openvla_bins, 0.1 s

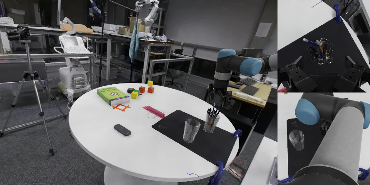R 467 57 878, 8 89 45, 31 40 -86, 85. Camera 548, 11 -92 -38

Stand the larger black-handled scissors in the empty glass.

128 128 128 128 128 128 255
